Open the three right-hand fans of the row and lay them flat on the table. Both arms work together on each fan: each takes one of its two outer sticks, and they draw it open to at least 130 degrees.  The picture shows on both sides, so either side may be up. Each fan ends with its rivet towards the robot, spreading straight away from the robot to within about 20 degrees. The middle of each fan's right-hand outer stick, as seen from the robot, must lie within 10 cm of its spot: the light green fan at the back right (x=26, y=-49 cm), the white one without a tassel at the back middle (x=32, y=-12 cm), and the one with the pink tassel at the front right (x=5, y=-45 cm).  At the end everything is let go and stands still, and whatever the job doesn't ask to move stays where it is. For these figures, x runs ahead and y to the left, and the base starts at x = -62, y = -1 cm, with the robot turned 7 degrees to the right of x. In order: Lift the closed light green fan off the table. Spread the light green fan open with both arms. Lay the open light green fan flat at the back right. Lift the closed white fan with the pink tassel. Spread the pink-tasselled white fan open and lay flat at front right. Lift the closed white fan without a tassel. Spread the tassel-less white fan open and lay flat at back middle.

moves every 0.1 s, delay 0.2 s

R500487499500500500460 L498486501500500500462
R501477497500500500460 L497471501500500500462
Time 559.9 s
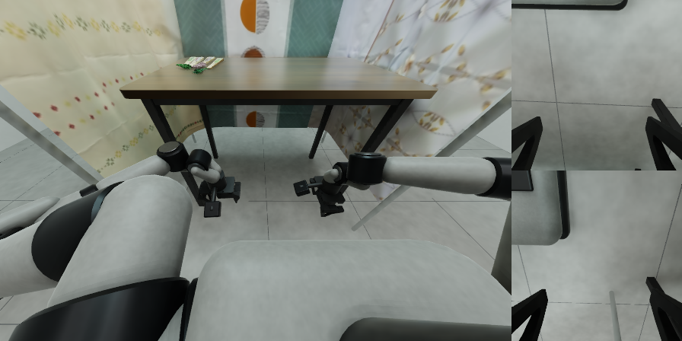C546 R556619318499600499497501600089e613529266 L469617320504600499400504498089e407558260

R501460498501499501460 L493453504501500501474e493443505
R502451499501498501469e496460478 L493443503501501501494e495432503
R501447499503494504485e496455465 L491437504
R501446499505490507495 L491437505
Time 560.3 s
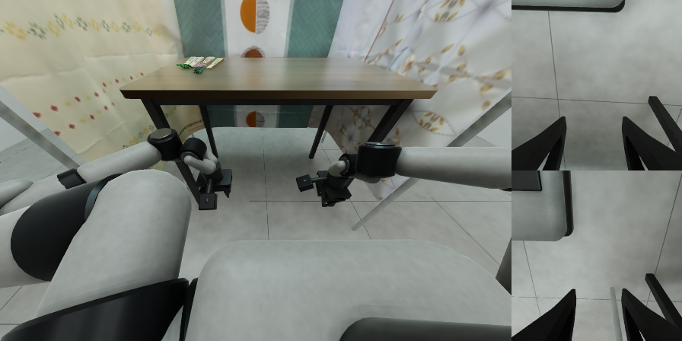C546 R556608317499600499496501600034e613523262 L468605320504600498400504497048e406548261

R501448500505489508500 L491440504
R496449500504488509500 L489439504502500502500e506458493
R493449502505487510500 L490439503e507462493
R493450501504487510500 L490438504
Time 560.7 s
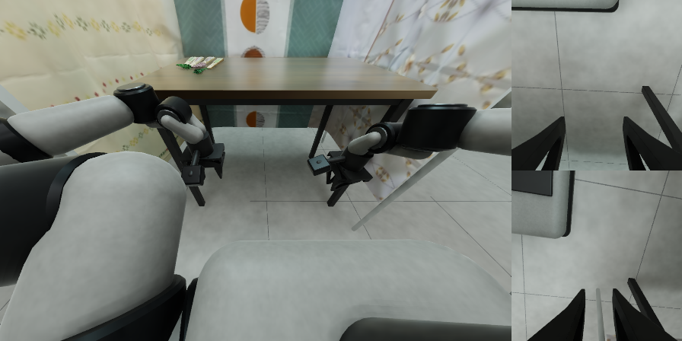C546 R554584316487599503480494598023e611508246 L465579321505600498400505498049e407527259

R493450503505488509500 L492438505501500501500
R493450505505488509500 L494439503
R489450504505487510500 L492429504503501503500e549426482
R488450506505487510500 L491414505505501504500e569414479
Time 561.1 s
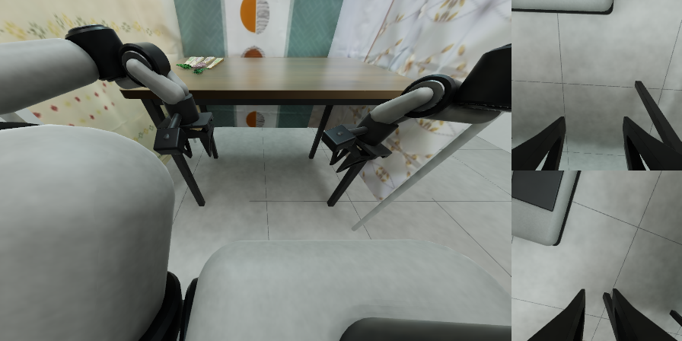C546 R550564316472596505462484591023e610503236 L461562322506600495400506496049e412514257

R493470504503493506500 L491430502505501505500e563426480
R491471505503492506500 L484421503506500508500e586418481
R485462504502488508500 L480409504507498509500e596413482
R489470506503492506500e496484507 L480419506509497510500e579427485
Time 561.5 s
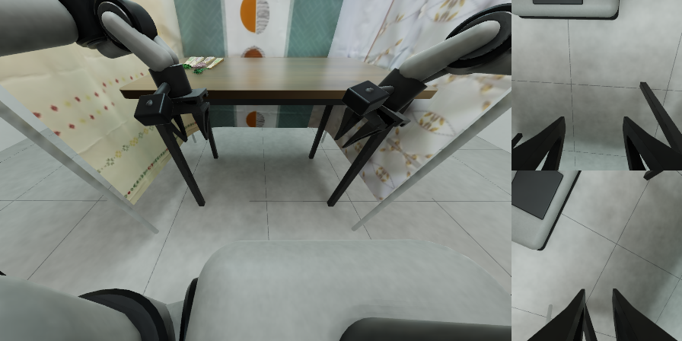C546 R546550317462592505452476584023e609501235 L463549322510599491401510499049e424498256

R496487502501498502500e495486501 L480430509513497511500e558446484
R490476503503494504500 L487427509516497509500e536458480
R489474506504493504500 L501454503506501502500
R487466508503492507500 L500462500503500501500
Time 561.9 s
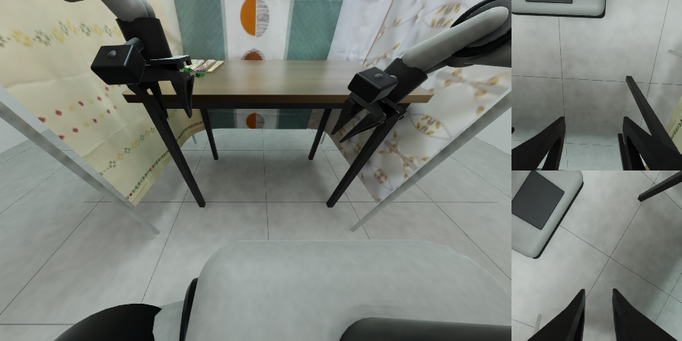C546 R544543319456590503446471579023e610498238 L458528325502600501400502494049e443483254

R491477504501494505500 L495475500499500501500
R496486503501498503500 L496481499497502500500
R491476504502494504500 L496470500500500501500
R491480502500494504500 L494474499498501501500
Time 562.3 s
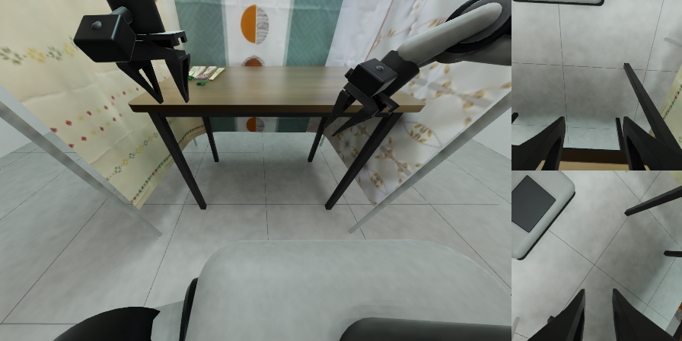C545 R540542323450587504443464574023e610498243 L458527327502600502400502496049e444480254

R486468506502492507500 L496459500503499501500
R491477505501494505500 L497468501501501500500
R496486504501497502500 L496480500498502500500
R491476504502494505500 L495470500500500501500
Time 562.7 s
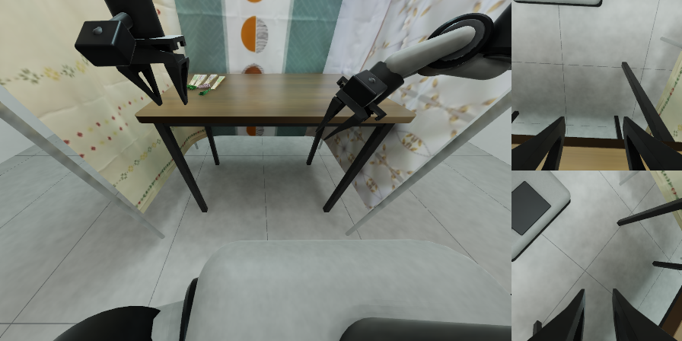C545 R539543324445583500438459567023e614499247 L460526328501600503400502495049e447481255

R491479502501494505500 L493476499497501501500
R486469506502492507500 L496459501503499501500
R491477504501494504500 L497469500500501500500
R495486504500498502500 L496481499497502500500
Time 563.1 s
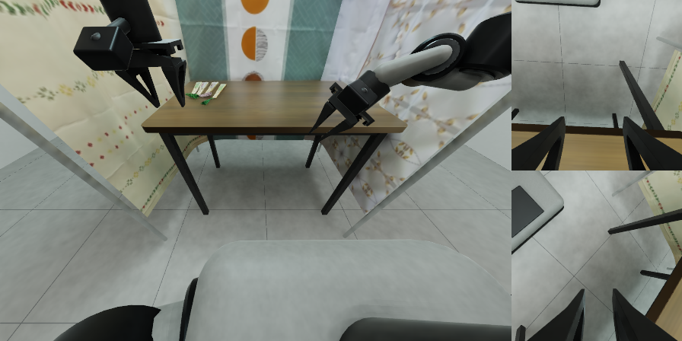C546 R531546324441580497435454560023e610501251 L454527326501600502400501494049e441481254

R491477504501494505500 L496469500500500500500
R491479502500494505500 L494475499497501500500
R486468506502492507500 L496459501503499501500
R491476504502494505500 L497468501501501501500
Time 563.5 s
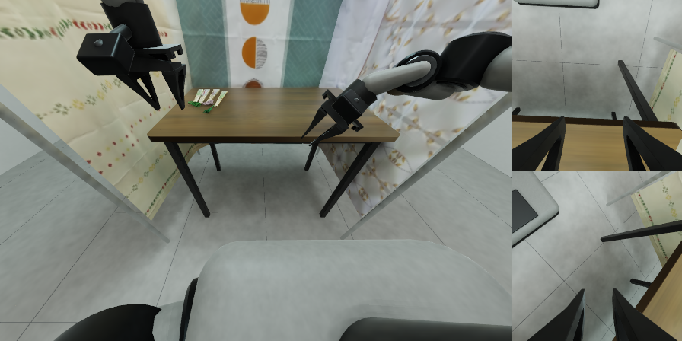C546 R530548323437577494433449554023e613502255 L455528324501600501400501493049e443481252

R495486503501498503500 L496480500497502500500
R491478504501494504500 L496469500500500500500
R492480502500494504500 L493476498497501500500
R485467505502491507500 L496459500503499501500
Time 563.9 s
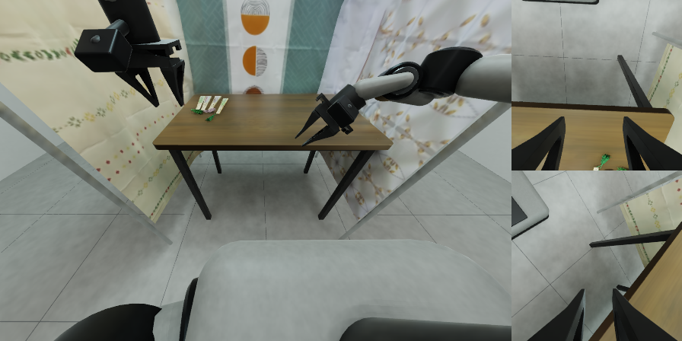C546 R527551327434574493433445550023e611505260 L454529328501600502400501495049e441482255

R491477503502495505500 L496469501500500500500
R495486503501498503500 L496481500497502500500
R491477503501494504500 L497469500500501500500
R491480501500494504500 L494474498497501500500
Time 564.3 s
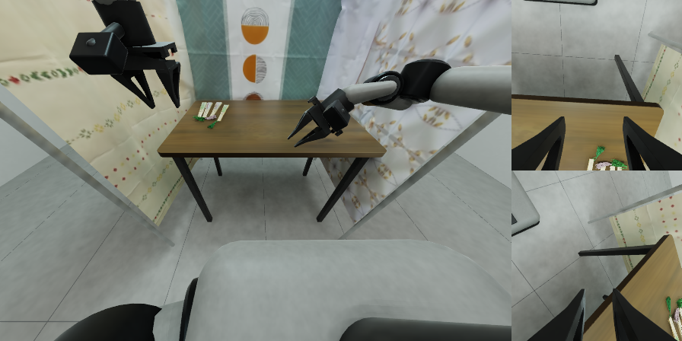C546 R522555328430571489433439542023e610511267 L451531327501600502400501493049e439484254

R485468505502491507500 L496459500503499501500
R491477504501494505500 L496468501501501501500
R495486503500497503500 L495480500498502500500
R491477502501495504500 L495470500500500500500
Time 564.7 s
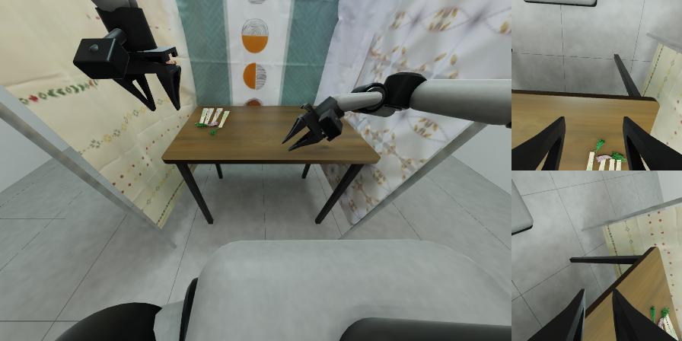C546 R514557329427566484433434534023e605516272 L446531327500600503400500494049e435485255

R491479501501495504500 L493476499497501500500
R485467505502493506500 L496458501503499501500
R491477503501495504500 L497469500500501501500
R495485502500497502500 L496480499497502500500
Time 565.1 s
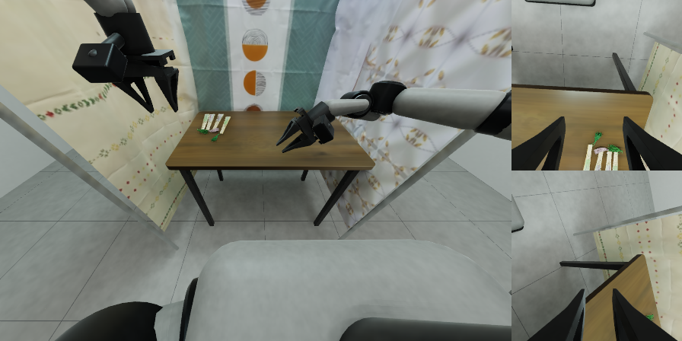C546 R517559329425564480434431529023e610519277 L450532326500600502400500493049e440485254

R494485501499498501500 L496476500497503499500
R489474503500498503500 L494471499500500500500
R492479502 L495474500499501500500
R495491505 L498484500
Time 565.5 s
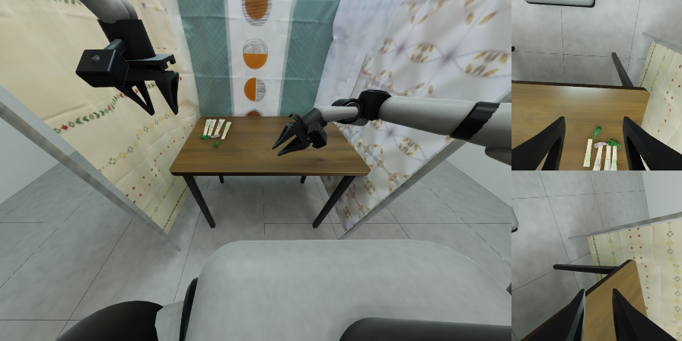C546 R514563332424562479435429527023e608524281 L450534330500600501400500495049e438486258

R497502506 L498495498
R496505506 L498500497
R497505504 L498501498
R499503503
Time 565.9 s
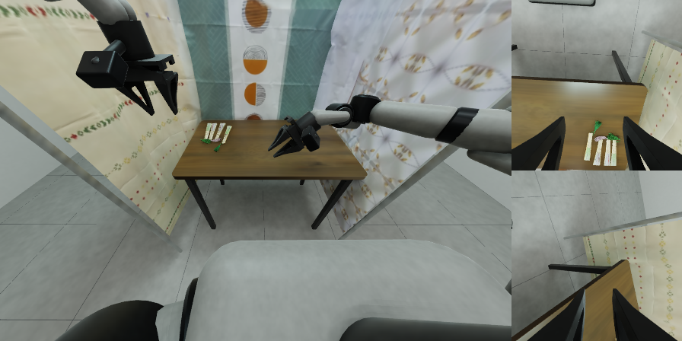C546 R512571339424561479435428526023e607531289 L449539335501600501400501495049e438491263

R499503503
R498503504
R498504504
R498504504
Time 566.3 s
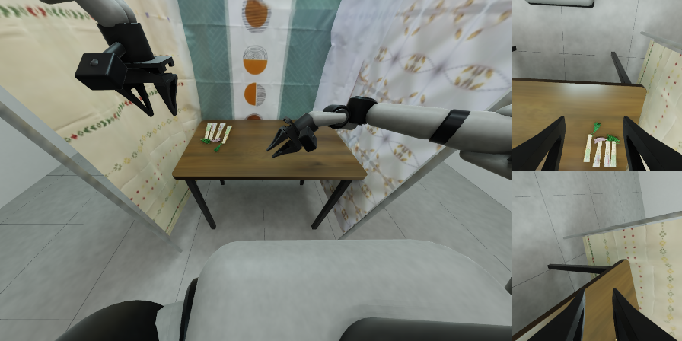C546 R512572340424561479436428526023e607532290 L449539335500600501400500495049e437491263

R499504503
R500503502
hold
hold
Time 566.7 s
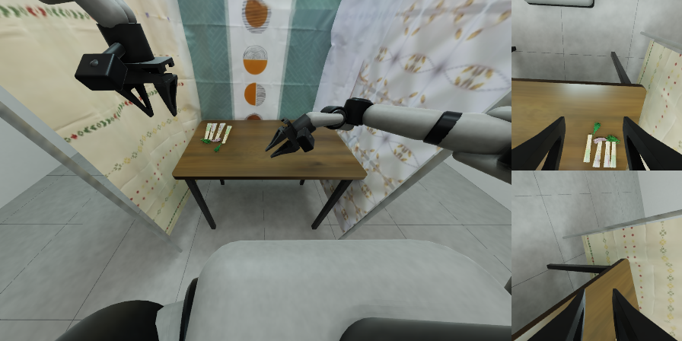C546 R511573341423561479436428526023e606533291 L449540335500600501400500495049e437491263

hold
hold
hold
hold
hold
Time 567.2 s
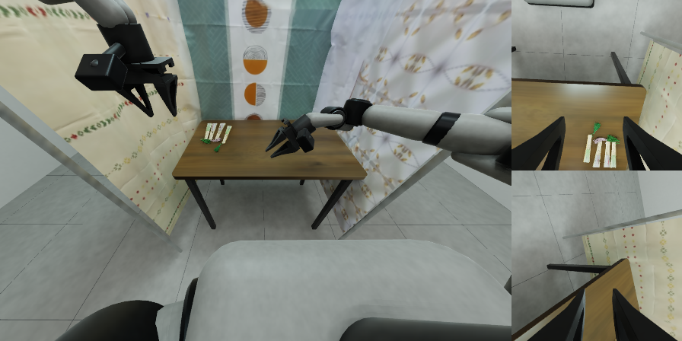C546 R511573341423561479436428526023e606533292 L449540335500600501400500495049e437491263

hold
B505501500
B510501500
B514502500
B518502500
B519503500
B519503500
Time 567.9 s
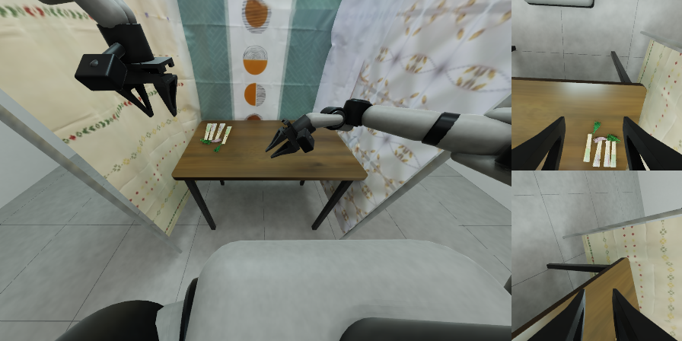C546 R511573342423561479436428526023e606534292 L449540335500600501400500495049e437491263

B519503500
B519503500
B519503500
B519504500
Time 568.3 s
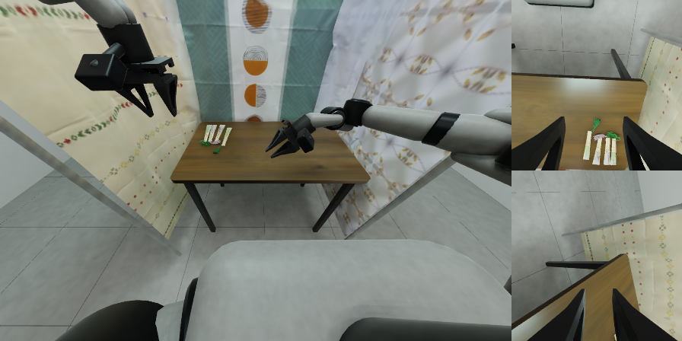C545 R511571336423561478436428525023e606531287 L449537329500600501400500495049e438488257

B520504500
B520504500
B520503500
B519503500
